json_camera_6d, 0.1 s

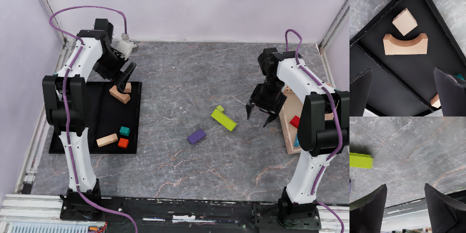R 285 9 983, 1 56 83, 85 43 -30, 53. L -219 -129 1056, 20 27 94, 79 53 -32, 83. Camera 955, -1 -50 -87
{"right": {"position": [0.285, 0.009, 0.983], "rotation": [0.521, -0.714, 0.468, 0.853, 0.427, -0.299], "gripper": 0.053}, "left": {"position": [-0.219, -0.129, 1.056], "rotation": [0.585, -0.804, 0.107, 0.786, 0.530, -0.318], "gripper": 0.083}}

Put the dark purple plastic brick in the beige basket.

{"right": {"position": [0.245, 0.007, 0.974], "rotation": [0.609, -0.682, 0.406, 0.793, 0.516, -0.322], "gripper": 0.054}, "left": {"position": [-0.219, -0.128, 1.056], "rotation": [0.587, -0.802, 0.107, 0.785, 0.532, -0.319], "gripper": 0.084}}
